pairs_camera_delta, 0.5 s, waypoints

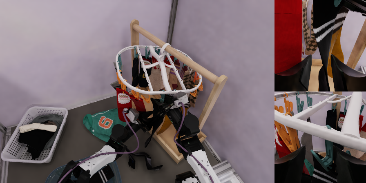R 94 26 798, -50 -81 32, 85 -38 37, 50. L 80 117 874, 76 -64 12, 54 52 -66, 36. Camera 1013, -1 -67 -74

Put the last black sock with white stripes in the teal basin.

R: position x=-2 y=-5 z=-5 rotation rx=+1.5 ry=+0.4 rz=-0.1 grip=-43 | L: position x=+4 y=+0 z=+7 rotation rx=-1.0 ry=-0.8 rz=+0.5 grip=-36
